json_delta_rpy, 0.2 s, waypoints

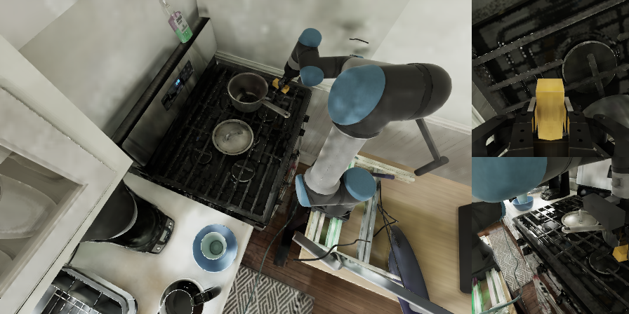R 384 -401 135, 18 -7 -98, 37 93 1, 25. Camera 297 397 967, 16 -39 -90, -92 -39 0

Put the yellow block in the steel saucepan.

{"arm": {"position": {"x": -4.3, "y": -1.0, "z": 30.2}, "rotation": {"roll": -0.5, "pitch": -0.4, "yaw": 0.0}, "grip": 0.00}}
